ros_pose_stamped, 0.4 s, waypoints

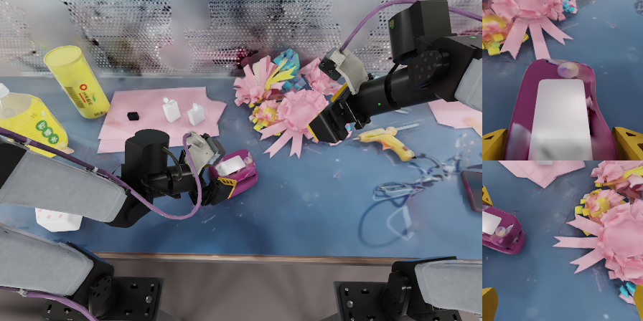R 306 -145 198, 41 56 -72, 80 -60 -2, 92. L 252 58 69, 47 -77 -42, -85 -52 0, 68. Camera -77 3 562, 59 3 -81, 2 -100 -2
right_pose: {position: {x: 0.3057, y: -0.1448, z: 0.1977}, orientation: {x: -0.831, y: -0.410, z: -0.333, w: 0.175}}
right_gripper: {position: 0.0917}
left_pose: {position: {x: 0.2524, y: 0.0578, z: 0.0686}, orientation: {x: 0.736, y: -0.412, z: 0.468, w: 0.264}}
left_gripper: {position: 0.0681}

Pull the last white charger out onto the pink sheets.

right_gripper: {position: 0.0930}
left_pose: {position: {x: 0.2521, y: 0.0589, z: 0.0617}, orientation: {x: 0.741, y: -0.405, z: 0.468, w: 0.260}}
left_gripper: {position: 0.0930}
